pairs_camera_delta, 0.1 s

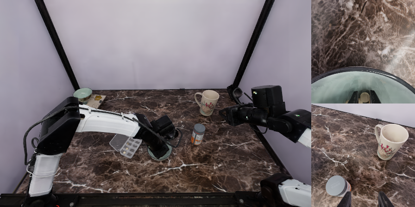R 292 35 628, -30 -6 95, 93 -24 28, 37. L 27 227 699, 28 59 75, 56 53 -63, 17. Camera 655, -1 -76 -65

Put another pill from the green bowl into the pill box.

R: position x=+0 y=+0 z=+0 rotation rx=+0.0 ry=+0.0 rz=+0.0 grip=-1 | L: position x=+1 y=-1 z=+2 rotation rx=+0.5 ry=+0.6 rz=+0.1 grip=-1
